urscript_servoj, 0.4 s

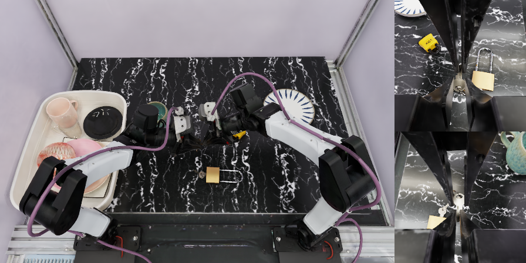R joints 32 95 67 -24 -51 -46, 266 4 161, -9 86 -49, 99 12 1, 5. L joints -29 82 40 16 49 23, 264 28 156, 15 -94 -30, -99 -14 -4, 18. Camera -176 11 962, 51 2 -86, 1 -100 -2
servoj([0.5644, 1.6566, 1.1690, -0.4270, -0.8978, -0.7955]) # right
rq_move(241) # right
servoj([-0.5040, 1.4373, 0.6904, 0.2791, 0.8608, 0.3993]) # left
rq_move(202) # left

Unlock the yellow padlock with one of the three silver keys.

servoj([0.5345, 1.6438, 1.1758, -0.4782, -0.9139, -0.8339]) # right
rq_move(208) # right
servoj([-0.5025, 1.4361, 0.6934, 0.2731, 0.8613, 0.4005]) # left
rq_move(255) # left
